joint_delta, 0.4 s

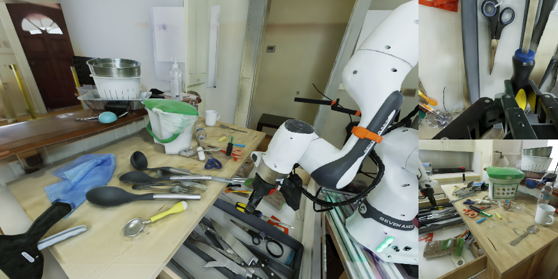R joints 24 2 -16 -157 -29 171 52, 430 87 -40, 22 -4 -97, 28 96 2, 22. Camera 473 542 440, 22 -87 -44, -96 -27 5

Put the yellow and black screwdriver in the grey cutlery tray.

R507667480544490626511478
